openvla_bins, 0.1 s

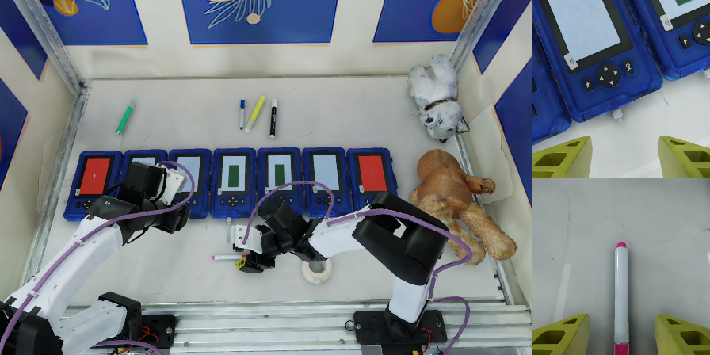R -65 192 990, -76 35 55, -4 -87 50, 41. L -220 78 947, 19 4 98, 92 33 -20, 41. Camera 970, -1 -50 -87

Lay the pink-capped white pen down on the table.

128 129 129 128 128 128 109 128 128 128 128 128 128 114
